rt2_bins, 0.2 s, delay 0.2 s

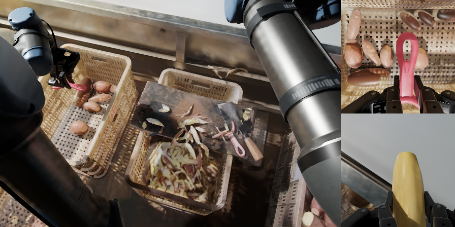R 811 -46 601, 41 28 -87, 56 -83 0, 41. L 520 551 340, 0 0 -100, -100 -4 0, 22. Camera 152 -1 1053, 44 15 -88, 30 -95 -1

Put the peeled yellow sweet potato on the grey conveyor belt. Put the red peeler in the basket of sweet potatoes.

0 162 124 120 128 128 111 253 128 127 90 128 128 128 255
